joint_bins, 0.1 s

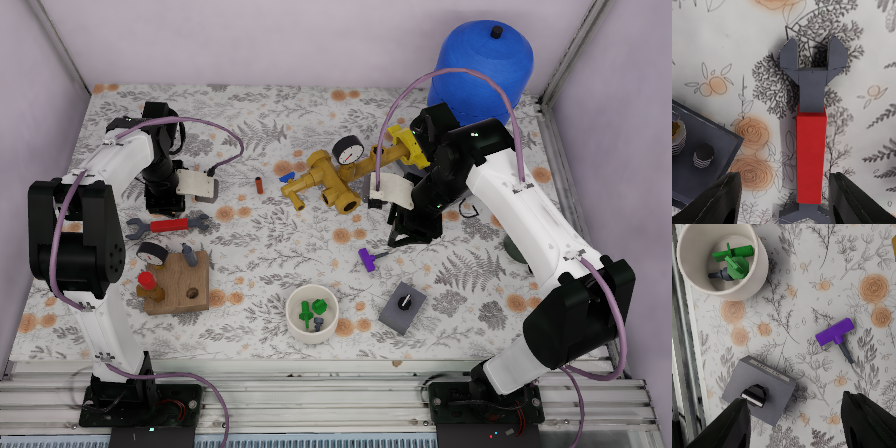R joints 24 89 88 -81 -23 -58, 245 -129 217, -5 41 -91, 99 -11 -10, 42. L joints -3 112 84 -57 -2 82, 382 290 70, 9 2 -100, -99 -10 -9, 43. Camera -161 4 956, 49 -4 -87, -1 -100 4

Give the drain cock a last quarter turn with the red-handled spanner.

128 128 128 128 128 128 120 129 128 128 128 128 128 120
